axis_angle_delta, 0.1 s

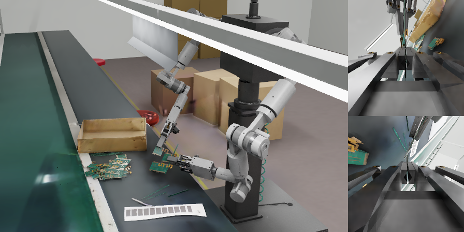R 412 43 149, 61 61 -51, 6 61 79, 2. L 387 133 112, 64 -77 1, -39 -33 -86, 2. Camera 934 1677 917, -32 -88 -34, -94 34 0

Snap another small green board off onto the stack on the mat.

right position: 0.1 -0.2 0.2; rotation: -0.58 -0.01 -0.81 0.8; gripper: 0.0
left position: -0.2 -0.3 0.0; rotation: -0.01 0.00 -1.00 0.5; gripper: 0.0
